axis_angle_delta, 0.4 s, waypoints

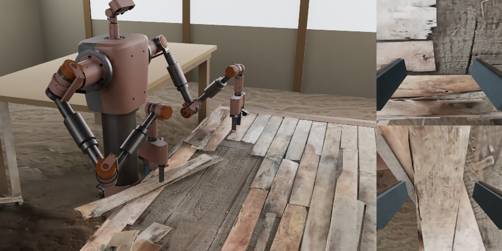R 260 -203 56, 0 4 -100, 92 -40 -1, 78. L 447 403 89, -2 -2 -100, -2 -100 2, 78. Camera 943 -1679 864, -32 88 -34, 94 34 0

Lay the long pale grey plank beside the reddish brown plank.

right position: -0.5 0.0 -1.5; rotation: -0.29 0.35 0.89 0.7
